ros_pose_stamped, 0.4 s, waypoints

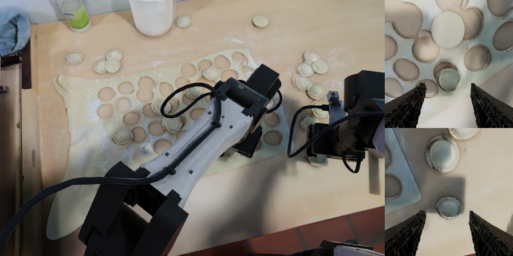R 242 -315 47, 13 -4 -99, -34 -94 0, 64. L 306 -115 47, 10 -8 -99, -62 -79 0, 64. Camera 94 23 696, 37 -8 -92, -21 -98 0
right_pose: {position: {x: 0.2419, y: -0.3154, z: 0.0474}, orientation: {x: 0.983, y: -0.173, z: 0.068, w: 0.011}}
right_gripper: {position: 0.0638}
left_pose: {position: {x: 0.3056, y: -0.1154, z: 0.0470}, orientation: {x: 0.943, y: -0.326, z: 0.062, w: 0.023}}
left_gripper: {position: 0.0640}

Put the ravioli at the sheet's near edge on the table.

right_pose: {position: {x: 0.2280, y: -0.3146, z: 0.0090}, orientation: {x: 0.984, y: -0.178, z: -0.016, w: -0.006}}
right_gripper: {position: 0.0628}
left_pose: {position: {x: 0.2963, y: -0.1104, z: 0.0099}, orientation: {x: 0.943, y: -0.333, z: 0.022, w: 0.006}}
left_gripper: {position: 0.0627}
